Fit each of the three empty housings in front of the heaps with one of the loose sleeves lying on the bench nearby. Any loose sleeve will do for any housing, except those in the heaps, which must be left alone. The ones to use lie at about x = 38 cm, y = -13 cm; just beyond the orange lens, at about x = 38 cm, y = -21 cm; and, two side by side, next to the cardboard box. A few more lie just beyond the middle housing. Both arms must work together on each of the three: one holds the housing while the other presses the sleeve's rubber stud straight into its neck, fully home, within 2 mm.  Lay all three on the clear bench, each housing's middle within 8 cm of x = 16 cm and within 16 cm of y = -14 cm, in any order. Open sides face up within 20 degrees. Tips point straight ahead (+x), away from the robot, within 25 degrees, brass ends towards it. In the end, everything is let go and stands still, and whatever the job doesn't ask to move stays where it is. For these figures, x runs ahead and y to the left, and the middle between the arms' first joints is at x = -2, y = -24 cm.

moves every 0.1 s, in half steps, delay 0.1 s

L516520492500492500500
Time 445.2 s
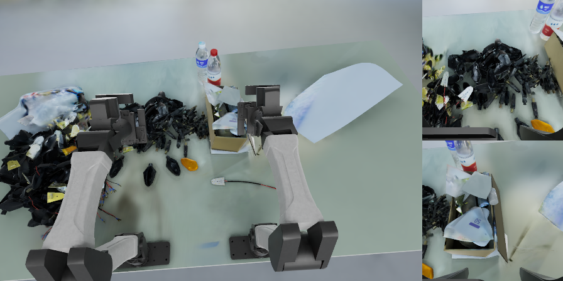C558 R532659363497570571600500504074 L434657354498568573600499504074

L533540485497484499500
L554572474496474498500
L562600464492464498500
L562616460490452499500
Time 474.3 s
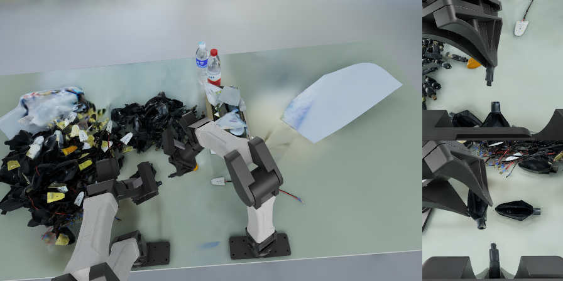C558 R464696334434568469476519595014 L443696324554572544539525412046

R497490483495492499490
R500490488495496499490
R500490488495496499490
R500492488
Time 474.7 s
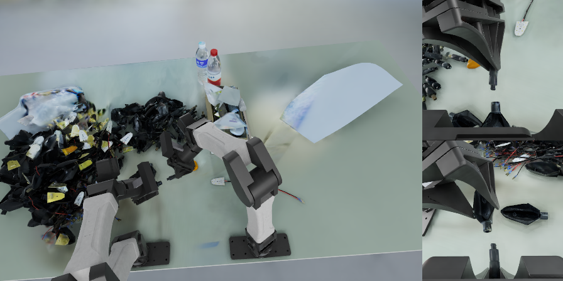C558 R464695333434568468474520595014 L443696324554572544539525412046

R501492490
R499496491
R500498493
R500500496
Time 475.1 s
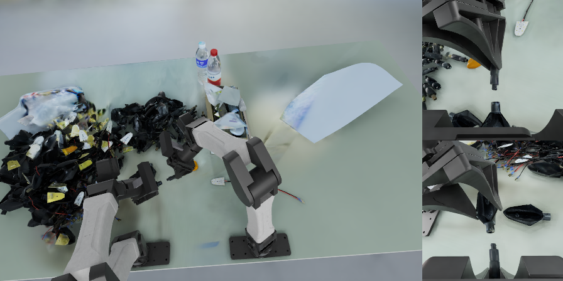C558 R464694332435568466473521594014 L443696324554572544539525412046

hold
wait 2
R496500500
R495500499502502499490
R492500498
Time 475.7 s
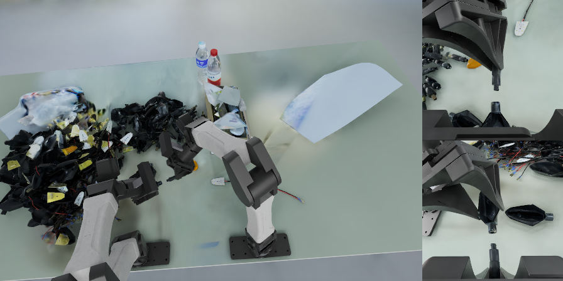C558 R464694331435568465472522594014 L443696324554572544539525412046

R489500497
R489500502
R489500505
R488502507
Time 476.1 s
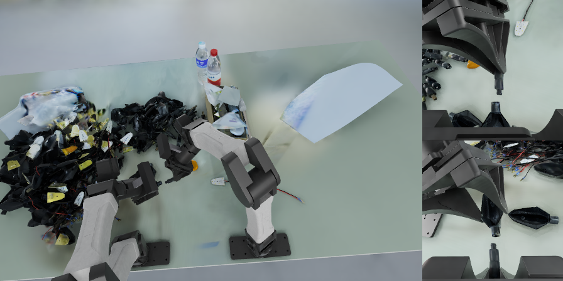C558 R463694329436568464472523593014 L443696324554572544539525412046

R487502510505502501490
R486502511
R484502512505502501490
R486502516505502501490
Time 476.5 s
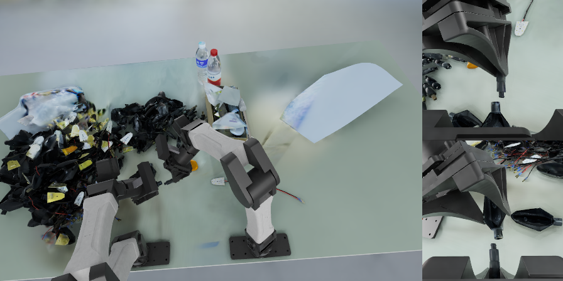C558 R462695328436568463471524593014 L443696324554572544539525412046

R489500516505504501490
R492498517507504503490
R492496517507504503490
R492498517507504503490
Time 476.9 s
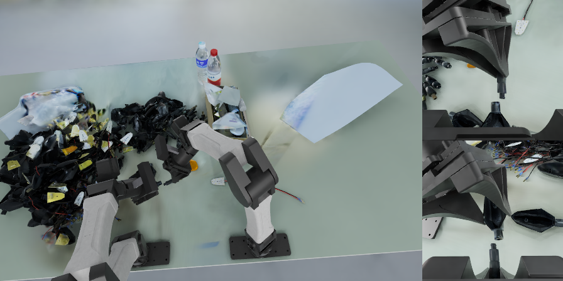C558 R461695328437568462471524592014 L443696324553572544539525412046

R492496517507504503490
R492498517508502502490
R492498517508502502490
R492498514508502502490
